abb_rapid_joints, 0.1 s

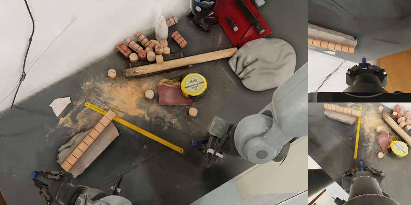R joints 29 44 -122 130 98 -8 39, 232 -131 20, 18 23 -96, 72 -69 -4, 14. L joints 88 -71 -5 -116 146 0 70, 327 298 65, 63 54 -56, -69 72 -8, 16. Camera 148 42 1098, 22 -10 -97, -40 -92 0
T_ROB_R: MoveAbsJ [28.7,43.7,-121.9,130.0,97.7,-8.2,38.6], vmax, fine, tool0;
T_ROB_R: g_MoveTo 14.2;
T_ROB_L: MoveAbsJ [87.9,-70.5,-4.7,-115.5,145.7,0.1,70.2], vmax, fine, tool0;
T_ROB_L: g_MoveTo 16.5;

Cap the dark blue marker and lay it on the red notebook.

T_ROB_R: MoveAbsJ [31.2,42.2,-122.8,130.7,97.2,-9.5,37.4], vmax, fine, tool0;
T_ROB_R: g_MoveTo 0.0;
T_ROB_L: MoveAbsJ [89.3,-68.7,-4.1,-118.4,143.3,2.7,64.7], vmax, fine, tool0;
T_ROB_L: g_MoveTo 0.0;
